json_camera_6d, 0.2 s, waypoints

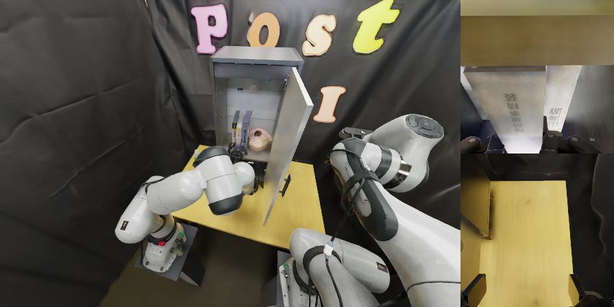R 461 54 652, 12 32 94, 96 19 -19, 89. L 56 -83 987, 13 -98 15, -99 -11 12, 31. Camera 1061, 0 -73 -69
{"right": {"position": [0.461, 0.054, 0.652], "rotation": [0.239, -0.927, 0.290, 0.964, 0.189, -0.188], "gripper": 0.089}, "left": {"position": [0.056, -0.083, 0.987], "rotation": [0.106, 0.165, 0.981, -0.986, -0.107, 0.125], "gripper": 0.031}}

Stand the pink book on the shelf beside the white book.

{"right": {"position": [0.461, 0.054, 0.652], "rotation": [0.239, -0.927, 0.290, 0.964, 0.189, -0.189], "gripper": 0.089}, "left": {"position": [0.057, -0.078, 0.993], "rotation": [0.099, 0.158, 0.982, -0.986, -0.114, 0.118], "gripper": 0.050}}
